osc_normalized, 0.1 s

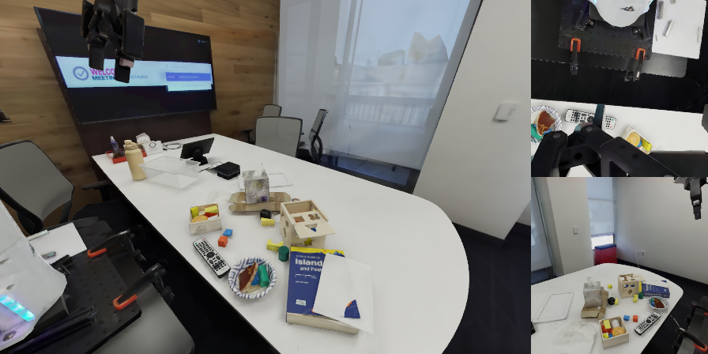R 251 -49 601, -27 21 -94, -9 97 24, 87. Camera 114 -529 591, 70 57 -43, 63 -77 -1

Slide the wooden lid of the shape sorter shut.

[0.051, -0.048, -0.044, -0.016, -0.019, -0.038, -1.00]
